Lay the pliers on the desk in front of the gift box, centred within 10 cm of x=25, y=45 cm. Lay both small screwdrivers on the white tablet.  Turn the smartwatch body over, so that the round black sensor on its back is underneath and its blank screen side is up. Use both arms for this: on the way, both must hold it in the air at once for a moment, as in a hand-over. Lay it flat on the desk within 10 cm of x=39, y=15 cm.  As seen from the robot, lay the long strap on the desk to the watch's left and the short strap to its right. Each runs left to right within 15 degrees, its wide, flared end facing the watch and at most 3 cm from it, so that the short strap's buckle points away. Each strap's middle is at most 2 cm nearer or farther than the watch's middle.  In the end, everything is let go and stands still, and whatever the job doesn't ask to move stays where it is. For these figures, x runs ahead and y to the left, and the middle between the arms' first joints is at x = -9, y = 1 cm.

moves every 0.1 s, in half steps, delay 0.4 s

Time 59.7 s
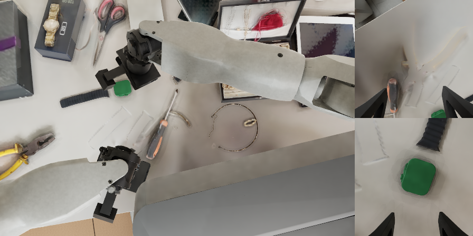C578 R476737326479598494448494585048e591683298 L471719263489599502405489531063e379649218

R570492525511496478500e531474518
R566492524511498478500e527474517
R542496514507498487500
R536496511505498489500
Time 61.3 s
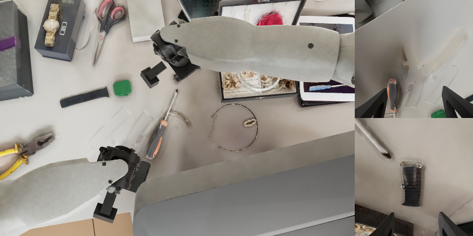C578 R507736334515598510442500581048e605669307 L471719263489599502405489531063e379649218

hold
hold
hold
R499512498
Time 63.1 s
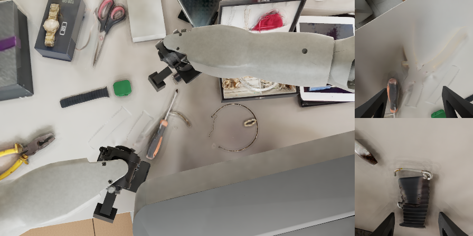C578 R511748336519597513442501581041e604672305 L471719263489599502405489531063e379649218

R499502496500500500471
R497478495
R493452494
R490434498
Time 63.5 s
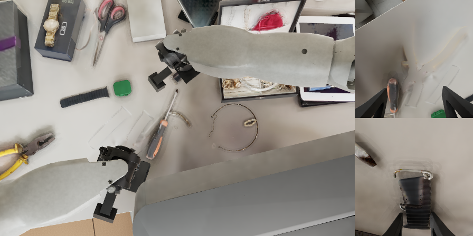C578 R511748336518598513441500581030e604671306 L471719263489599502405489531063e379649218

R487426509
R494450515
R497478512
R500494508
R503500505
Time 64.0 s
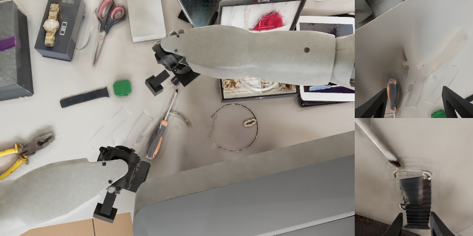C578 R509741332518598510440503580030e604670307 L471719263489599502405489531063e379649218

R501498504
hold
hold
hold
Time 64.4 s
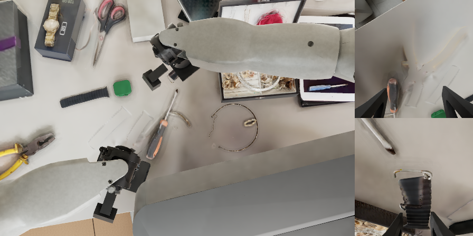C578 R508736334517598512440501580030e605667309 L471719263489599502405489531063e379649218

R496500499502490500490
R492500498501478502490
R486498497503468503490
R484496496505462503490
R483494494507460504490
R484494496507460504490
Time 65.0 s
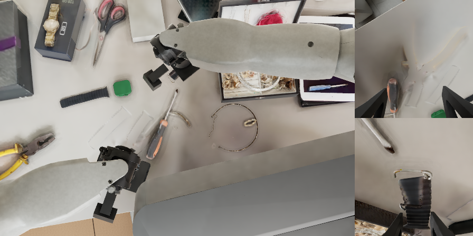C578 R508736334517598514438500578030e605667309 L471719263489599502405489531063e379649218

R484492500508460502490e507478514
R484492500508460502490e505480512
R481488502510460502490
R482490500509462504490
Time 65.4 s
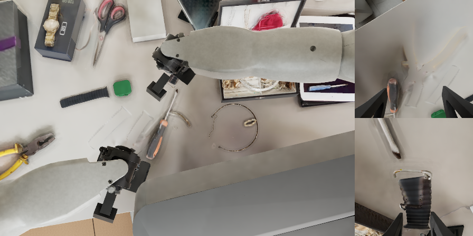C578 R505736333510597521419496559030e606666309 L471719263489599502405489531063e379649218

R484494498508462502490
R484494496508460502490
R484492500510460502490e515508489
R484490500510460502490e516514483
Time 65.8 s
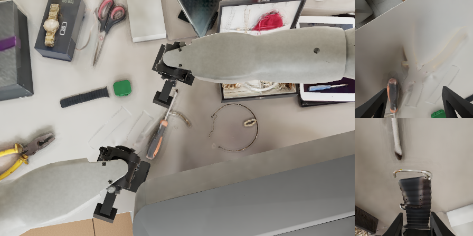C578 R502736332501596528406492534030e608663311 L471719263489599502405489531063e379649218

R485498492507462504490
R490506481506462501490
R488498491508462502490
R484490500509460504490e517506490
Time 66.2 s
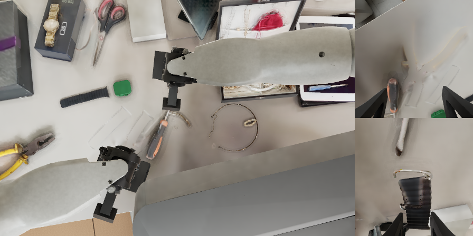C578 R497733334489593535401488501030e610662311 L471719263489599502405489531063e379649218

R481486504509460504490e518510486
R487494495507462504490
R491508479504460501490
R488498491506462501490e514502493
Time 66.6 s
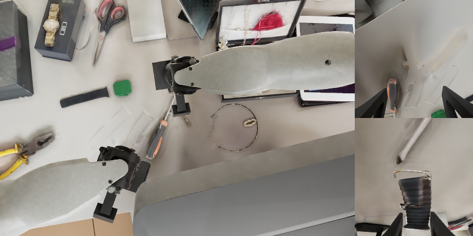C578 R495735330480592534404488476030e613662310 L471719263489599502405489531063e379649218

R485486504508462502490e512504493
R481488502507462504490
R488502489504460501490
R487498493504460501490
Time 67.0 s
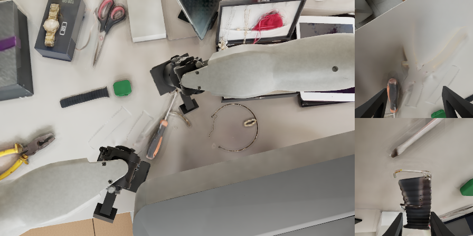C578 R492735328467590530417488446030e616662309 L471719263489599502405489531063e379649218

R486488509506462501490e504496501
R483484512508462502490e500498502
R486498499504462499490
R492514484501460494490
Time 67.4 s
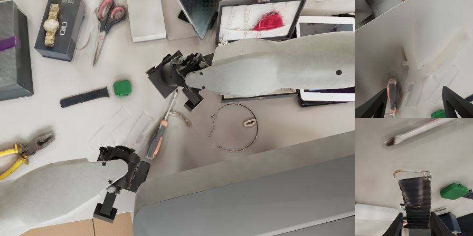C578 R488734325457588521436487424030e617660309 L471719263489599502405489531063e379649218

R486506499505462495490
R476492513507462498490e474480523
R477494511507460496490e470482522
R485506503506462493490
